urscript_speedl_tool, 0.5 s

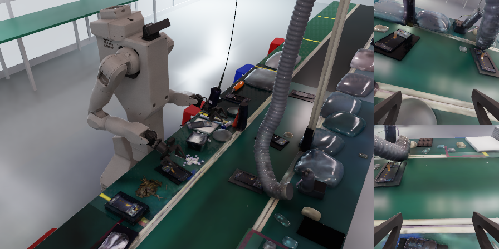R -41 1162 1346, 77 35 -53, -57 1 -82, 89. L 233 1161 1761, 78 35 -51, -45 -25 -86, 89. Camera 1318, 0 56 83, 100 0 0

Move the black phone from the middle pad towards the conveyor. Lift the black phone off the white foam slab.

speedl(in_tool([-0.018, -0.008, -0.016, -0.01, -0.09, 0.00]), a=5) # right
rq_move(2) # right
speedl(in_tool([0.008, -0.006, 0.005, -0.44, -0.09, 0.30]), a=5) # left
rq_move(2) # left
